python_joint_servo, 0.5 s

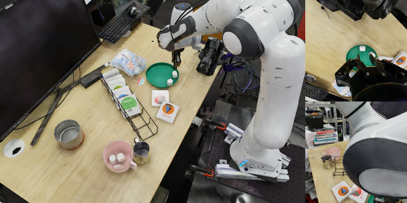R joints -7 17 -28 -127 16 143 -76, 449 -326 100, 3 -1 -100, -45 89 -2, 43. Camera 234 560 1030, 21 -54 -82, -93 -36 1
arm.servo_j([-0.129, 0.300, -0.495, -2.223, 0.287, 2.502, -1.322])
arm.gripper.move(0.043)

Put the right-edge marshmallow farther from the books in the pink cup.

arm.servo_j([-0.177, 0.442, -0.431, -2.198, 0.381, 2.600, -1.388])
arm.gripper.move(0.042)
